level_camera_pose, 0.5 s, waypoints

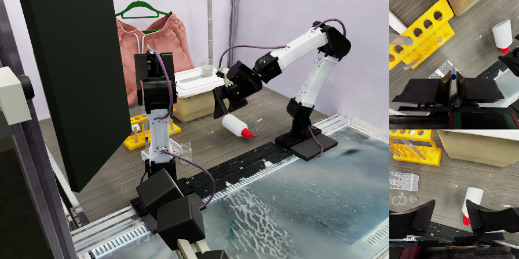R 107 603 1124, -62 64 46, 66 10 74, 85. L -95 584 1065, 20 85 49, 97 -22 -1, 12. Camera 723, 0 52 85, 100 0 0
R527651531438564546566510574085 L476646516520585549597478499012

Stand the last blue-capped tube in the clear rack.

R537656538455569556579502561085 L473650516501585553599494508000
